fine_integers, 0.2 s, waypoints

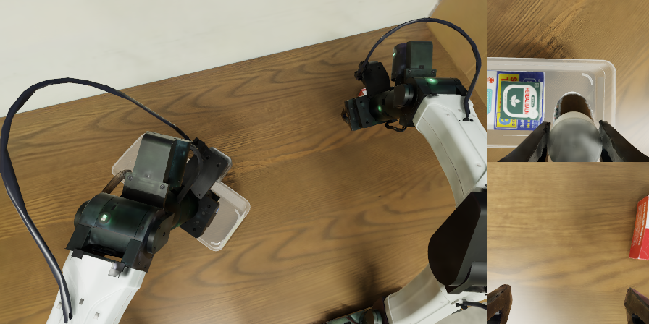R 447 -372 138, 44 1 -90, 4 -100 1, 72. L 317 24 230, 28 -36 -89, -77 -63 1, 29. Camera 154 -2 776, 35 -10 -93, -28 -96 0
44652,-37240,13751,-30553,-684,-7113,7216,31673,2399,23026,25919,-12278,6208,2901

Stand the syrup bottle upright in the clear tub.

45896,-41747,13440,-30519,-145,-7659,7230,31572,1816,24190,25564,-12398,6562,0
